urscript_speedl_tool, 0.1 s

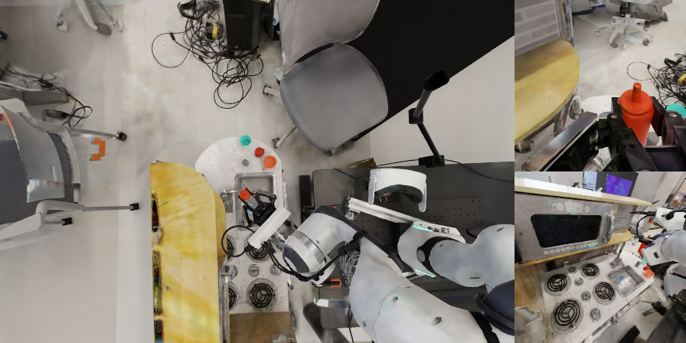R -43 807 -30, -67 41 62, 67 -3 74, 31. Camera 1078, 0 100 6, 100 0 0

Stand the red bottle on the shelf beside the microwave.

speedl(in_tool([0.131, -0.177, -0.064, 0.66, 0.00, -0.31]), a=5)
rq_move(254)
